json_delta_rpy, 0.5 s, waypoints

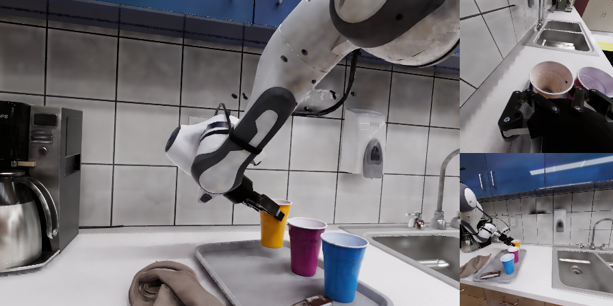R 700 91 115, 21 -81 -54, -97 -26 2, 82. Camera -78 425 316, 96 -26 -5, -25 -97 6

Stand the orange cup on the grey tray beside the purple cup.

{"arm": {"position": {"x": -2.2, "y": 8.2, "z": -24.8}, "rotation": {"roll": -0.5, "pitch": -1.6, "yaw": -1.2}}}
